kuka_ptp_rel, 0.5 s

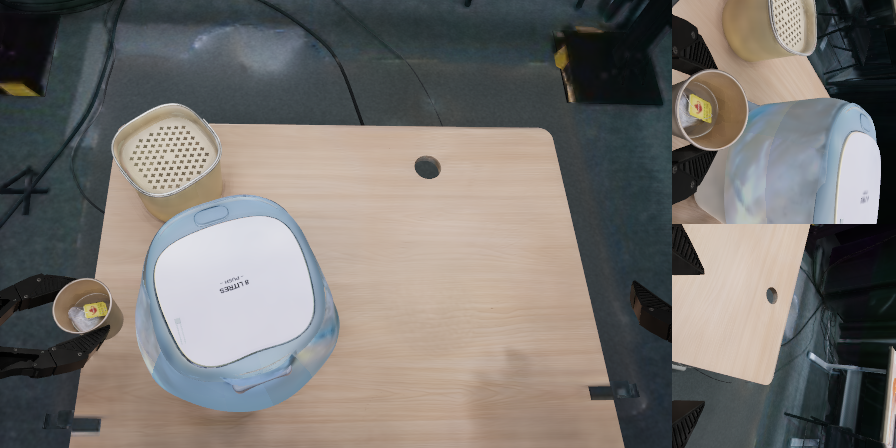R joints 27 -22 -50 -133 -9 53 61, 375 -461 212, 76 28 -59, 35 -94 1, 108. L joints 32 33 27 -126 12 25 -63, 343 257 154, 47 -69 -55, -83 -56 -1, 65. Camera 145 1 855, 41 -7 -91, -3 -100 7

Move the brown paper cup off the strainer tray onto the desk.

L: PTP_REL {A1 5.90, A2 -0.80, A3 -0.29, A4 4.53, A5 -1.91, A6 -13.20, A7 -4.66}
L: GRIP(61.5)
